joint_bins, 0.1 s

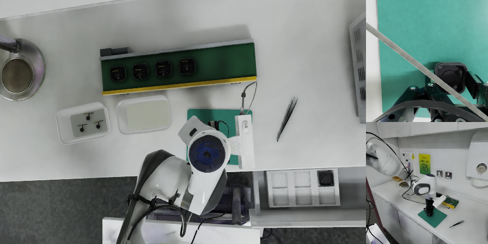R joints 7 3 -25 -134 3 135 -115, 474 -158 26, -2 1 -100, -100 -7 2, 47. Camera 549 -210 917, -1 17 -99, 0 -99 -17

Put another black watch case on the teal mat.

128 128 128 128 128 128 128 19
